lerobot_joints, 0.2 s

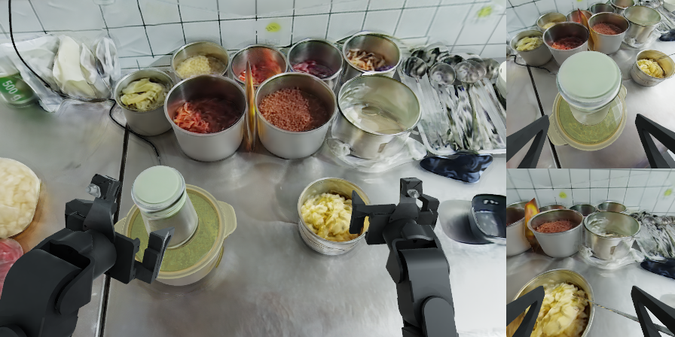R joints 2 5 -2 -113 -5 -1 42, 442 -235 175, 94 -2 -34, -1 -100 1, 99. L joints 9 -27 -6 133 37 3 -79, 371 179 270, 71 -38 -59, -47 -88 1, 99. Camera 106 28 790, 56 -4 -83, -7 -100 0
{"right_j1.pos": 2.0, "right_j2.pos": 5.2, "right_j3.pos": -1.8, "right_j4.pos": -113.5, "right_j5.pos": -5.0, "right_j6.pos": -0.8, "right_j7.pos": 41.7, "right_grip.pos": 99, "left_j1.pos": 8.7, "left_j2.pos": -27.3, "left_j3.pos": -6.5, "left_j4.pos": 133.1, "left_j5.pos": 37.0, "left_j6.pos": 3.0, "left_j7.pos": -79.0, "left_grip.pos": 99}

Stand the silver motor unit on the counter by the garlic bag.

{"right_j1.pos": 1.7, "right_j2.pos": 5.4, "right_j3.pos": -1.9, "right_j4.pos": -113.6, "right_j5.pos": -5.2, "right_j6.pos": -0.7, "right_j7.pos": 42.1, "right_grip.pos": 99, "left_j1.pos": 13.4, "left_j2.pos": -26.6, "left_j3.pos": -12.4, "left_j4.pos": 127.6, "left_j5.pos": 34.4, "left_j6.pos": 4.3, "left_j7.pos": -77.7, "left_grip.pos": 99}
